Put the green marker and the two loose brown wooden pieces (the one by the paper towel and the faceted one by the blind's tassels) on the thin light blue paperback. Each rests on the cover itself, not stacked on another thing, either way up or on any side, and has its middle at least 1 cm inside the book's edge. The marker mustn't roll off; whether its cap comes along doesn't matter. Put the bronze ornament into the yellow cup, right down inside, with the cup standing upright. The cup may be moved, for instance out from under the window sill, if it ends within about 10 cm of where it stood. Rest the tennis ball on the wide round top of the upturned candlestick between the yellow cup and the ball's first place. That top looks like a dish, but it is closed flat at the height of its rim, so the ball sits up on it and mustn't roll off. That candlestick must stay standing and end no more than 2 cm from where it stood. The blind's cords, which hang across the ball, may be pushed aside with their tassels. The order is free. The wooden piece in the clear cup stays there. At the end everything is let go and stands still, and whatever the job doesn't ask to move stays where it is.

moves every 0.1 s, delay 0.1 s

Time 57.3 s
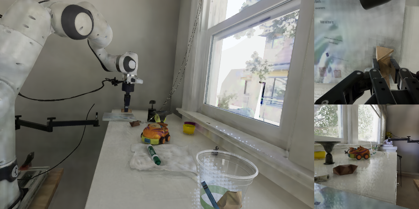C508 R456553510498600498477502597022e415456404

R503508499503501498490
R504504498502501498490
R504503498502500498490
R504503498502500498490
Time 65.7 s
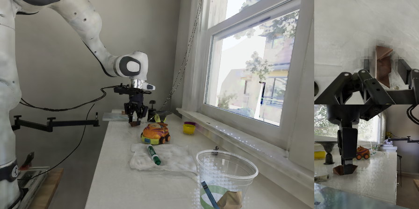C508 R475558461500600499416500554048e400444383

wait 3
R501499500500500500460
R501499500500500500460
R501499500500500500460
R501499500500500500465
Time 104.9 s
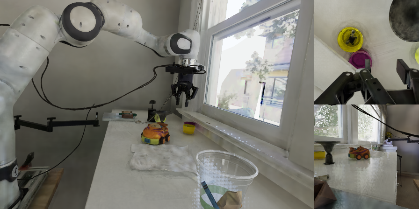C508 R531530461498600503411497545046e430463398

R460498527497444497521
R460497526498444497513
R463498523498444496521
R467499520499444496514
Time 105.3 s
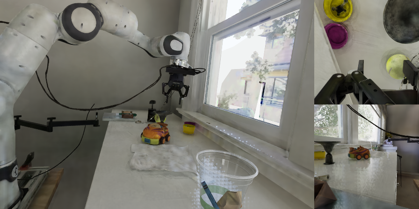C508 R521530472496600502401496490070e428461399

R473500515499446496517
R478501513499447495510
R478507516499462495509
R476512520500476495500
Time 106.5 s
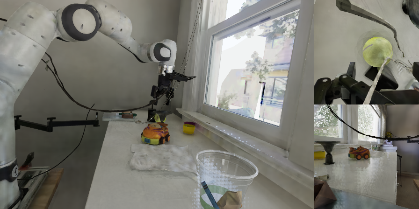C508 R509536483496600500424497435088e424460400

R497499496499499496500
R495501496
R495503497
R497505499
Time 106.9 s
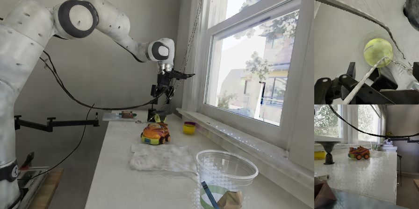C508 R509535482500600500425500434088e423458399

R499504500
R500503501
hold
R501500502
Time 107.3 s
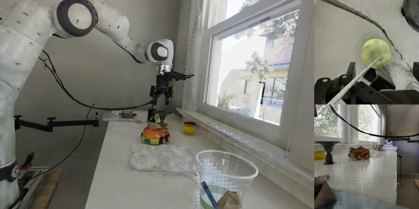C508 R508536482500600499425500433088e422458399

R502499502
R502499502
R502499502
R502499502
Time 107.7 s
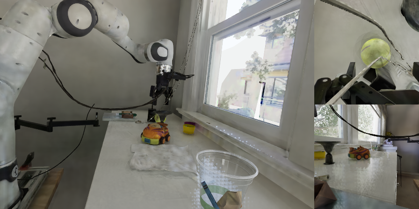C508 R508536482500600499425500434088e422458399

R502499501
R502499501
hold
hold
hold
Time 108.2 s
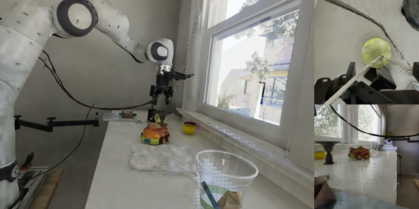C508 R508536482500600500425500434088e422458399

hold
R501502500
R501513501
R501523501
R501532502
R502538502
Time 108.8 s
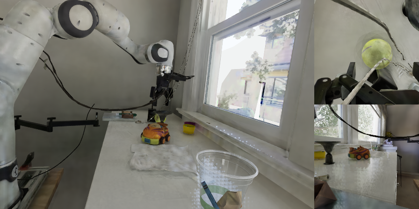C508 R509540482499600499425499434088e423459400

R500539501
R499537499
R498531498
R498526497
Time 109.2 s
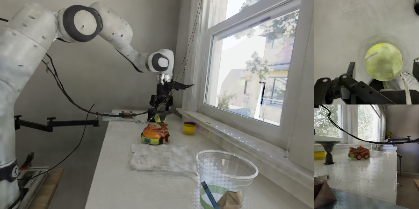C508 R509551483499600499425498434088e425461401

R498516497
R498508497
R498503497
R498501497
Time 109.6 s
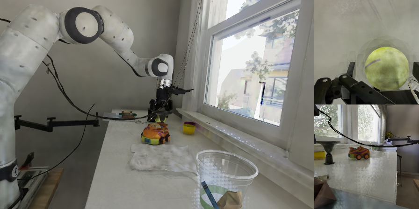C508 R509555483499600499425498434088e426462402

R498501497
R498500497
R497499496
R497497496
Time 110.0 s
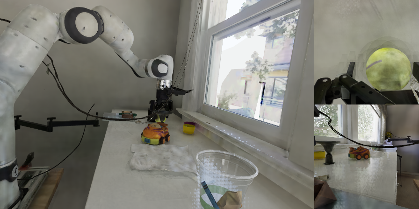C508 R509556483500600499425499434088e426461402

R497496497
R498497498
R499498499
hold
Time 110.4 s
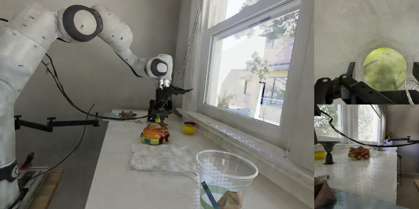C508 R509555482500600499425500434088e425461401

hold
R500502501
R501501501
R501501502
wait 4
R501501501500500500460
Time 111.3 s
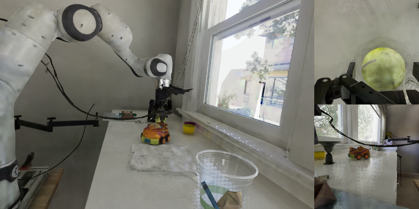C508 R508555482500600499425500434088e425460401

R501501501500500500460
R501501501500500500460
R501501501500500500460
R501501501500500500460
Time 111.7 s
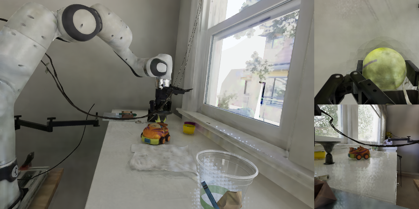C508 R509555482500600500425500434058e425460401

R500502501500500500460
R500502501500500500460
R500502500500500500460
R500502500
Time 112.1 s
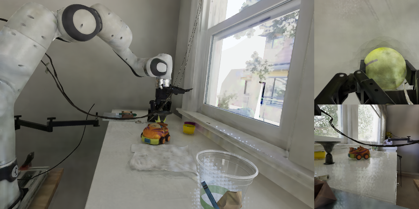C508 R509555482500600500425500434058e425460401

R500501501
R500501501
R500501500
R501490496
R501479492
R501461490
R500443489
R498429484
R495423481
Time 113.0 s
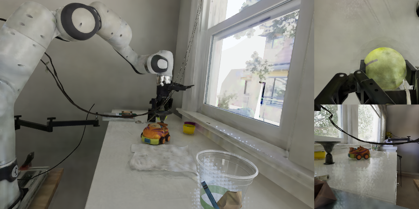C508 R511546482502600500424501435058e423459399

R495431467
R494442455500498503490
R494460442500498503490
R493474434500498504490
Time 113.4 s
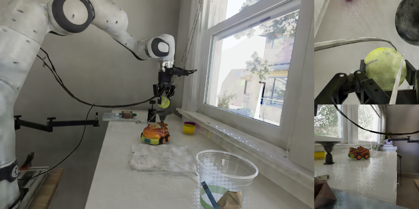C508 R513529473504600499423502436058e419454395

R488488433501497504490
R485496436501497505490
R482504454502497504490
R483511472502497503490
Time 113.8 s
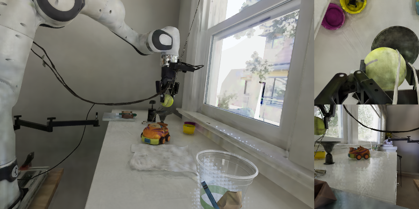C508 R514528455501600497423499436058e416450389

R484514487503497502490
R485514494503497501490
R487507496503497501490
R488499496503498501490
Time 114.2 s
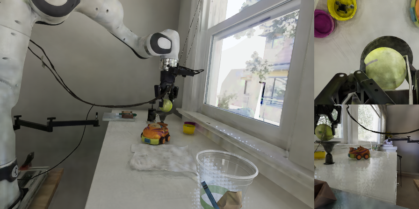C508 R513533453501600497423499436058e414449387

R488498496503498502490
R489498496502498502490
R489498496502498502490
R489498496502498502490
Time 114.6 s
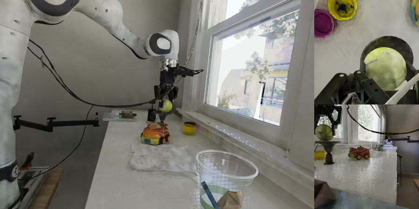C508 R513533453502600498424500435058e413449386

R489498496502498502490
R492498497
R495498498
R499499500
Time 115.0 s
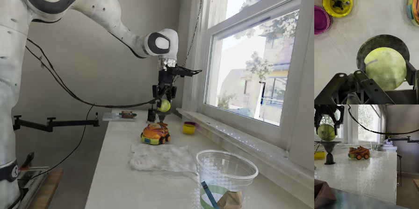C508 R510533452500600499425499434058e412448385

R501499501
R502498502
R503498502
R503498502
